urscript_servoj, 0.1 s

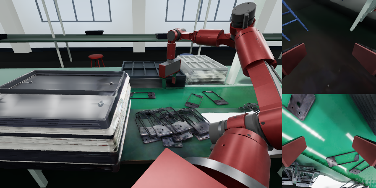R joints 45 40 -58 -57 121 91 -3, 453 -739 81, -4 -3 -100, -8 -100 4, 92. L joints -80 -90 105 -102 16 45 -19, 575 406 -357, 75 -2 -66, -2 -100 1, 91. Torso joints 270. Base. Head -48 30. Camera 67 -39 456, 58 -64 -50, -74 -67 0
servoj([0.7798, 0.6933, -1.0161, -0.9959, 2.1156, 1.5801, -0.0513]) # right
rq_move(0) # right
servoj([-1.4020, -1.5672, 1.8291, -1.7744, 0.2867, 0.7864, -0.3375]) # left
rq_move(1) # left
set_torso([0.270])
set_base([0.000, 0.000, 0.0000])
set_head([-0.8374, 0.5230])

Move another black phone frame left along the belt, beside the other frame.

servoj([0.8595, 0.6124, -1.0137, -1.0513, 2.0438, 1.6287, 0.1456]) # right
rq_move(1) # right
rq_move(2) # left
set_base([0.000, 0.000, -0.0001])
